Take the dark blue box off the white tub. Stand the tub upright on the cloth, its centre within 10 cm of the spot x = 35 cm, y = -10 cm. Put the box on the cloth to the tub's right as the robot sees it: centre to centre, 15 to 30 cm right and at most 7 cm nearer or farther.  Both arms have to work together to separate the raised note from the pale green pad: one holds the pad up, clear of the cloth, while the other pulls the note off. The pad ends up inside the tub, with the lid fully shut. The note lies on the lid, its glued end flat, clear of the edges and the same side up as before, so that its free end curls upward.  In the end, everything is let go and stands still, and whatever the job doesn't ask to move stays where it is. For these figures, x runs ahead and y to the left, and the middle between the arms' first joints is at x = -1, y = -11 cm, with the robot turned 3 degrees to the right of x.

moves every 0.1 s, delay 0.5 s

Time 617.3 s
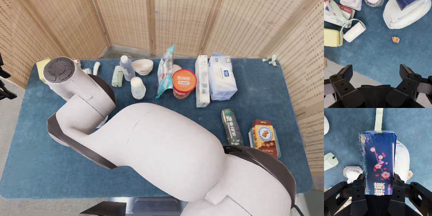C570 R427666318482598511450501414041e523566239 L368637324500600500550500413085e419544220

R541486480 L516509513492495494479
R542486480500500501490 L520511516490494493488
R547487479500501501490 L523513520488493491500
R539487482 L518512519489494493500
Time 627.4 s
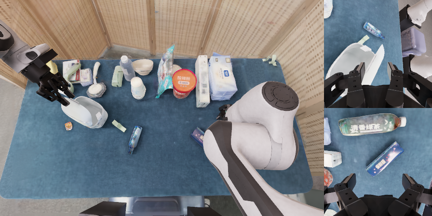C570 R554659291499600501507501400085e552539185 L410652318552572454502446416042e413558245

L486505467519517498500
L486507468519517498500
L486508468518516498500
L488508471516514499500
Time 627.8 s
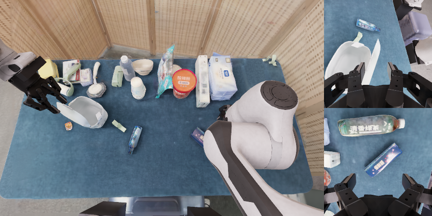C570 R555658290500600500509500400085e552539185 L405650310549578460484463409042e415551235

L489508474515512499500
L493506480511509500500
L496505485508506501500
L498504489505504502500
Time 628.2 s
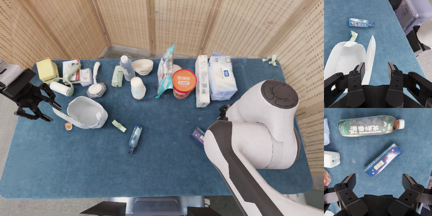C570 R555658290500600500509500400085e553539185 L401650303547582466468480408042e416547227

L499503492504503502500
L503495495506505502500
L508487497508507501500
L517485510508507501500
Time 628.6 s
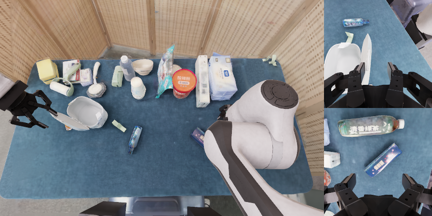C570 R555658290500600500508500400085e553539185 L398652298546584470458491410042e417545222

L524485522508506501500
L524490524506504501500
L524499533505503500500
L522506540
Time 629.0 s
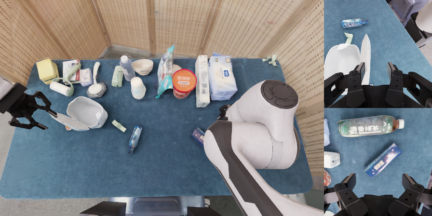C570 R555658290500600500508500400085e553539185 L398651297546584471456493411042e418544220

L520510543
L518520546
L516528547
L514532546
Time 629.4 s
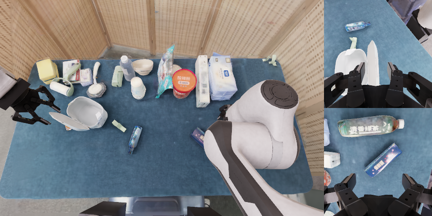C570 R555658290500600500508500400085e553539185 L403647301543586473450498414042e420543219

L513535546
L512536546
L512534545
L511533540
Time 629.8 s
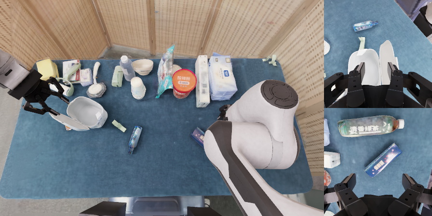C570 R555658290500600500508500400085e553539185 L409649311542587475448500414042e420545224

L509531535
L508527530
L506523525500497499500
L506519522500497499500
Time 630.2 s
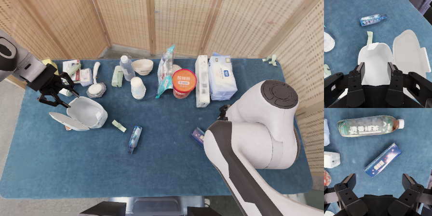C570 R555658290500600500508500400085e553539185 L412658321542587474448500414042e418550234

L505513518
L505512515
L504511512
L504512511
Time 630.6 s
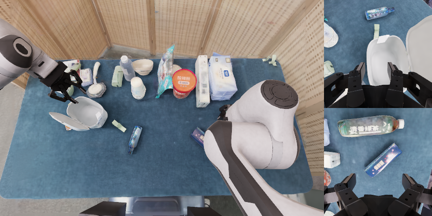C570 R555658290500600500508500400085e553539185 L414666328542587474448499415042e416555242

L504513510
L505514510
L505513509
L505511509
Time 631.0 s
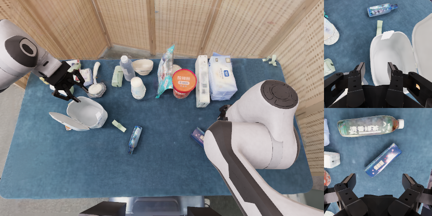C570 R555658290500600500508500400085e553539185 L414670331543586473448499414042e415558245

L505508509
L505505509
L504504509
L504504509
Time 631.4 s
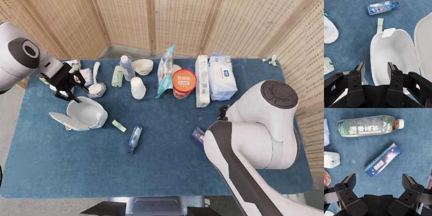C570 R555658290500600500508500400085e553539185 L414673331543586473449499414042e415559247

L504504507
L502503505
L501502503
hold
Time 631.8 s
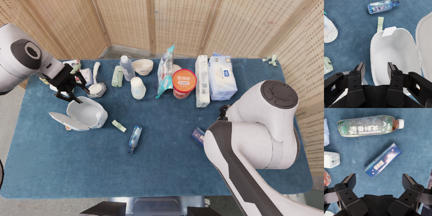C570 R555658290500600500508500400085e553539185 L415674331543586473449499414042e415560247

hold
hold
hold
hold
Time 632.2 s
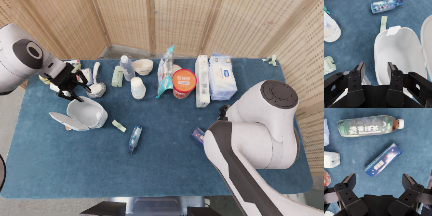C570 R555658290500600500508500400085e553539185 L416675333543586475450500413042e415560248

hold
L504510496500498500500
L507521494500496500500
L510529491500495500500
L512533488500495500500
L512530488500497500500
L511524489
L508514492
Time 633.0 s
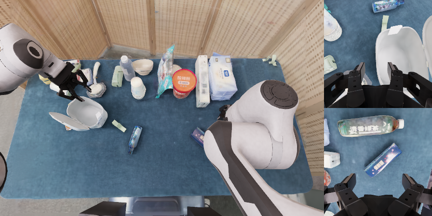C570 R555658290500600500508500400085e553539185 L416676334544587476451500413042e415561249

L505506494
L502502495
L501500496
L501500495500500501460
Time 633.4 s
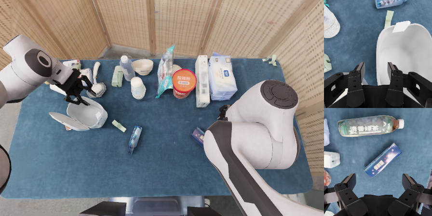C570 R555658290500600500508500400085e553539185 L419684332545586477455500411042e415562250

L501500495500500501460
L501500495500500501462
L501499496500500500470
L500498497500500500479
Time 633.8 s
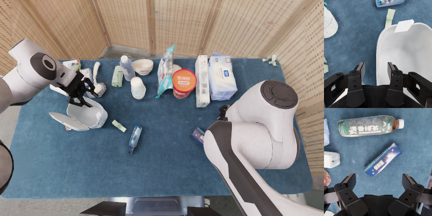C570 R555658290500600500508500400085e553539185 L420687332545586477455500411042e415563251

L500497498501500500488
L500497499
L500497499
L500497499
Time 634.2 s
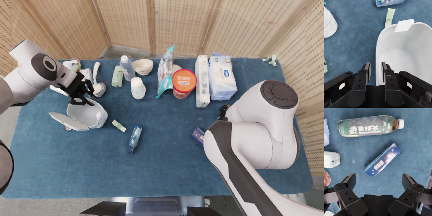C570 R555658290500600500508500400085e553539185 L420688331545586477455500410016e415563251

L500497499
L500498500
L500498500
L500498501
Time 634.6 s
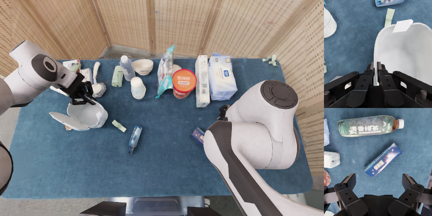C570 R555658290500600500508500400085e553539185 L420688331545587478456500410005e415562250

L499487500
L498476498
L498459496
L499446493
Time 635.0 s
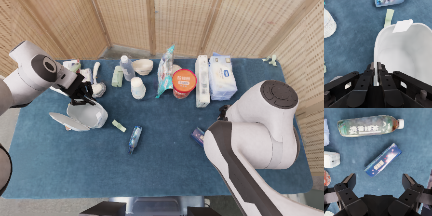C570 R555658290500600500508500400085e553539185 L420687330545587478456500410005e416562250

L510440486497498499496
L521440480497496500496
L534458476496493500496
L545477474496492500496
L550492474496491500496
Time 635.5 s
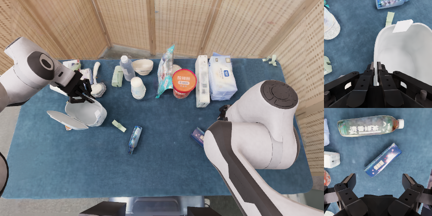C570 R555658290500600500508500400085e553539185 L420682331544587480455502411005e416559247

L538501480497493500496
L535504483498492501496
L535503485499491501496
L539501485499490501496
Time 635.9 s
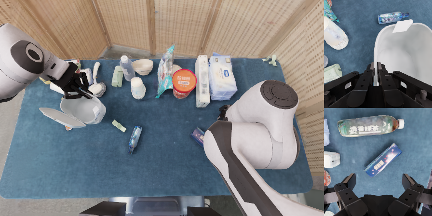C570 R555658290500600500508500400085e553539185 L426666329545587482458503409005e419552238

L532499488499492501496
L535498487499492501496
L536498488500491501496
L541498487500490501496
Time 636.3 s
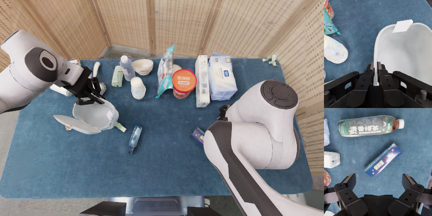C570 R555658290500600500508500400085e553539185 L439665323547586482463501407005e424548232

L533498489499492502496
L535498488499492502496
L537498488499491501496
L542498487500490501496
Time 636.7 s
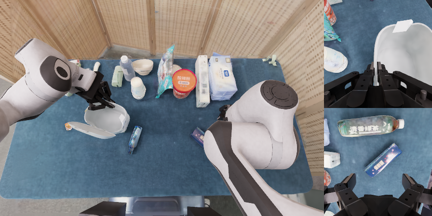C570 R555658290500600500508500400085e553539185 L449666319548586484469500405005e426547229

L534498489500492501496
L535498489500492501496
L537497489499492500496
L542497489499491500496
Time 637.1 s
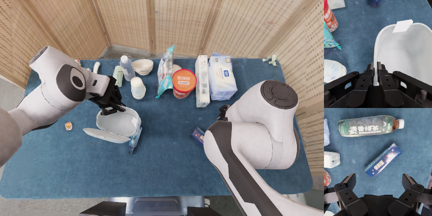C570 R555658290500600500508500400085e553539185 L461667315549586488476500403005e430545224

L535497491499492500496
L537497490500492500496
L539498490500491500496
L543498489500490500496
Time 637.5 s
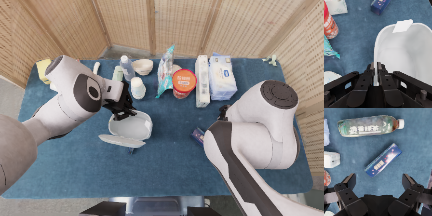C570 R555658290500600500508500400085e553539185 L472667311549587492483500402005e433543221

L535497491499492500496
L536503491499492500496
L536509492499492500496
L530509495500493500496
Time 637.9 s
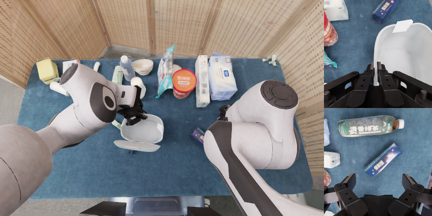C570 R555658290500600500508500400085e553539185 L483668308550587495489500401005e435543218

L524521497499495500496
L518531501499496500496
L513539505498497499496
L510543507
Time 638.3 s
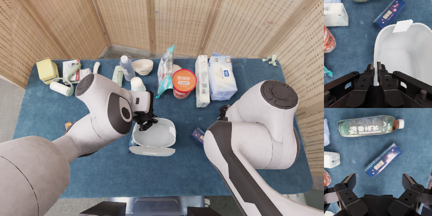C570 R555658290500600500508500400085e553539185 L494669304550587498496500400005e438542216

L510537508
L511528510
L513519511
L514514513
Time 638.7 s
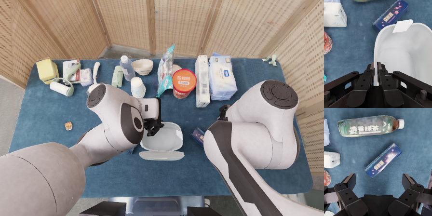C570 R555658290500600500508500400085e553539185 L499673301549587501501501400005e440543218

L514509512
L514506512
L513503511501500498540
L513502511501500498540
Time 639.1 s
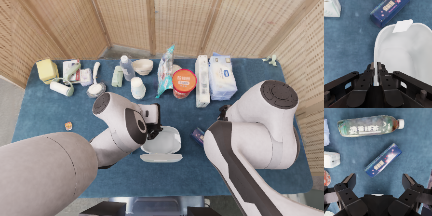C570 R555658290500600500508500400085e553539185 L498684299548588500502499400005e441546226

L513502511501500498539
L512503509500501498530
L509505507500501499522
L506506505499501499514
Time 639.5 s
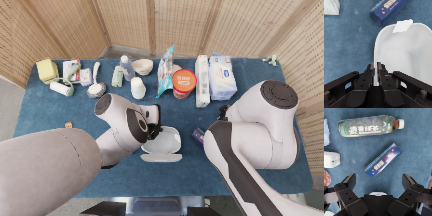C570 R555658290500600500508500400085e553539185 L498686300548588500502499400006e441547228

L503506502499500500505
L501504501
hold
hold
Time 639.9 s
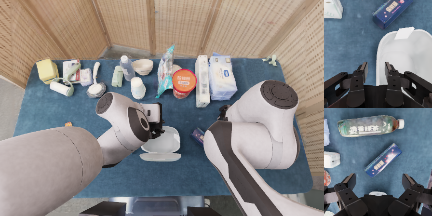C570 R555658290500600500508500400085e553539185 L500685302549587501502501400037e442548229

L499498499
L499497499
L498498499
L498498499
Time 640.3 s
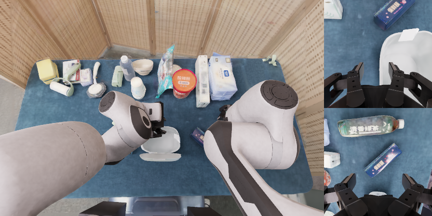C570 R555658290500600500508500400085e553539185 L502687303550587500502500400046e442549232

L493486499
L488474499
L475456499
L464443497499501499500
L452451496497505497500
L445465495496509494500
L443481496494512493500
L458494494495510494500
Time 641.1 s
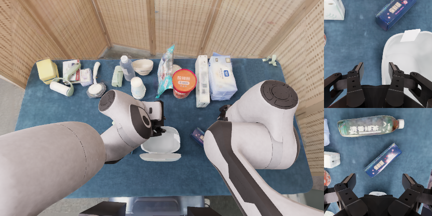C570 R555658290500600500508500400085e553539185 L501685304549587502501501400046e441548230

L462500497495511494500
L465501500495513493500
L461501504495515492500
L467502506496511492500
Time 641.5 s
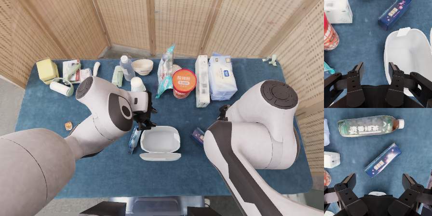C570 R555658290500600500508500400085e553539185 L492672307552586501498502400046e438544221

L464504509495511492500
L462504508495513491500
L458504509494515491500
L466503509495512492500
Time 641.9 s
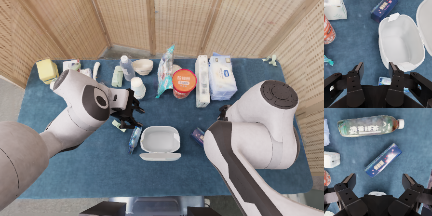C570 R555658290500600500508500400085e553539185 L477671307556583492486500401046e433544221

L464504510495512492500
L462504509495513491500
L457503509495515490500
L464503508495512492500
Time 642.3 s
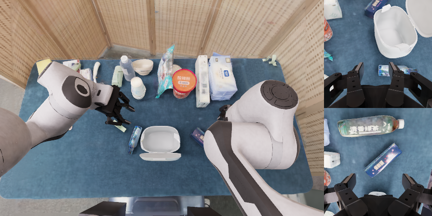C570 R555658290500600500508500400085e553539185 L467671309559580486478499403046e430545226

L462507509495513491500
L462511508494516490500
L463512507494516490500
L471522505495513491500
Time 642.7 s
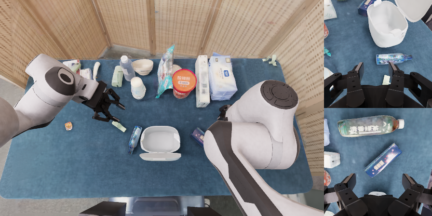C570 R555658290500600500508500400085e553539185 L455672312562575476465498406046e425549234

L481529503495510492500
L489532499495508494500
L494529497496507495500
L495522496496506496500
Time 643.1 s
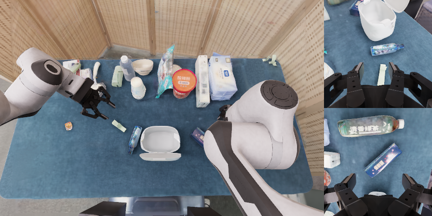C570 R555658290500600500508500400085e553539185 L444674314563570466454499411046e420555242

L496516497497505496500
L497511497497504497500
L498508497498504497500
L498507496498504497500
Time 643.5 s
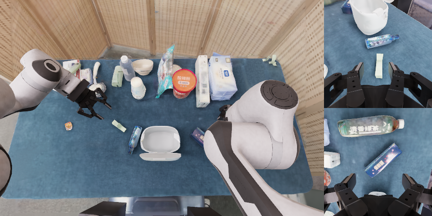C570 R555658290500600500508500400085e553539185 L438682315564566460447500415046e415562250

L499508496498504497500
L499508496498504498500
L499508496497503498500
L499506497498503498500
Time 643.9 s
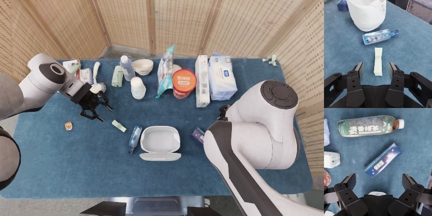C570 R555658290500600500508500400085e553539185 L438688315564564457445500417046e414567254

L499503497498502498500
L498501498498502499500
L498500498498502499500
L498500498
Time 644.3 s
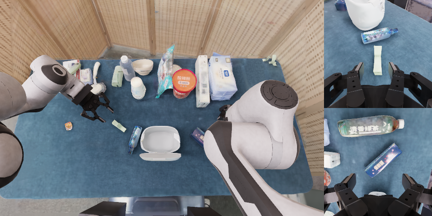C570 R555658290500600500508500400085e553539185 L438690314564563456443501418046e414568256

L498500498498502499500
L499500498498502499500
L499499498
hold
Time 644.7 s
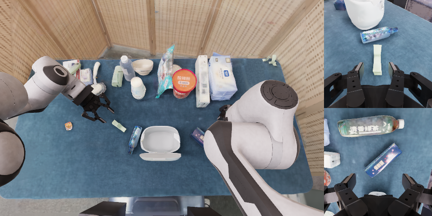C570 R555658290500600500508500400085e553539185 L438692314564563456443500418046e414569257

hold
hold
hold
hold
hold
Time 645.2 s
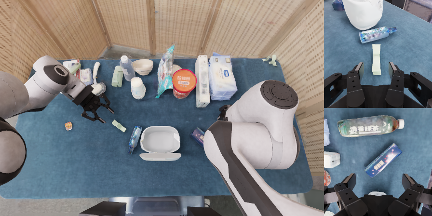C570 R555658290500600500508500400085e553539185 L438692314563562454441500419046e414570257

hold
hold
hold
hold
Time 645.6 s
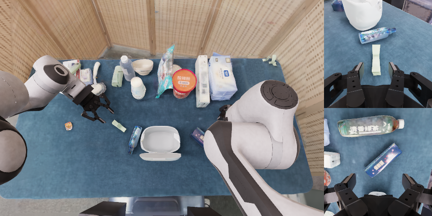C570 R555658290500600500508500400085e553539185 L438692314563562453441499419046e413570257

L505508496
L509515493
L512523490500499499500
L514529488
L512529491
L511525494502498500500
L509521497503498501500
L508518499504497501500
L506513501504497501500
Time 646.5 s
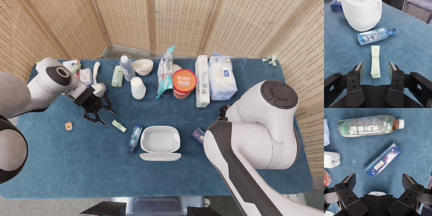C570 R555658290500600500508500400085e553539185 L440694312564560452441499420046e413571258

L505509501503497501500
L504507502503497500500
L504506503503497500500
L504506503503497500460
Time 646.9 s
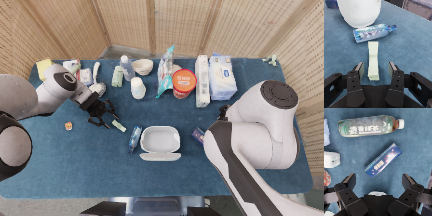C570 R555658290500600500508500400085e553539185 L442700309564559451440498420046e413574260

L504506503503498500460
L503505501503498501460
L502504500502499501467
L501502499501500501476
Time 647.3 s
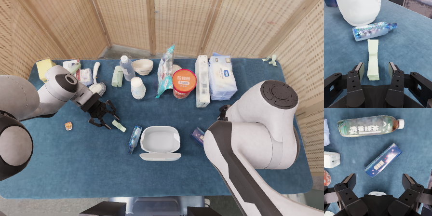C570 R555658290500600500508500400085e553539185 L442702309564560451440498420046e413574260

L499500499500500501483
L499499499500500501483
L499499499500500501483
hold
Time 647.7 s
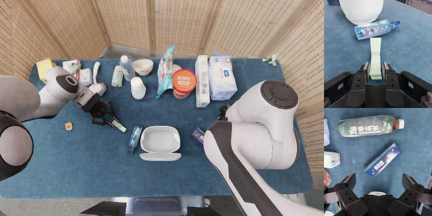C570 R555658290500600500508500400085e553539185 L443703310565561454442500419021e413574260

hold
hold
hold
R489499501500495500460
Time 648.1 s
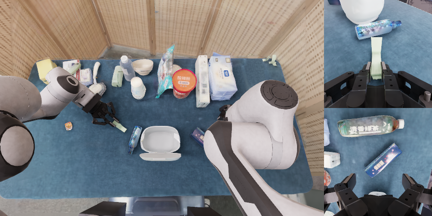C570 R555658290500600500508500400085e553539185 L444703310565561454442500418017e414574260

R479498503500491500460
R465497506499485500460
R455495508499482500461
R456495509499482500471
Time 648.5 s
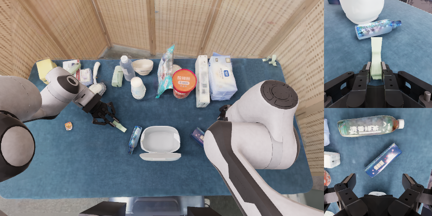C570 R555658290500600500508500400085e553539185 L444703310564561454442500418017e414574260

R454495510498482500481
R454496510497481500490
R457498510496482500500
R455498510495481500500 L500490500
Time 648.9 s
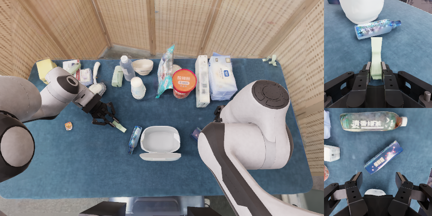C570 R550658290501600500517500401056e552539185 L443703309564561454442500418017e414574260

R454498510494480499500 L500481500
R457498510494482499500 L500476500
R455498510494481499500 L501464497500499500490
R454499511495480498500 L503454493499498499490
